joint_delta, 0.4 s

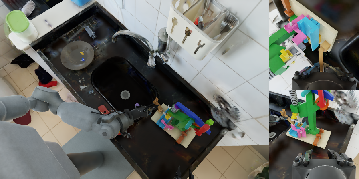R joints 8 -23 -66 123 70 -18 -17, 387 -364 323, 62 35 -70, 50 -87 0, 44. L joints 41 -73 35 -97 111 23 48, 526 -80 233, 90 -26 -36, -8 71 -70, 11. Camera 293 -157 1080, 23 25 -94, 73 -68 0

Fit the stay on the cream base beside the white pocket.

R500500500500500500500501 L501499500503501502497514
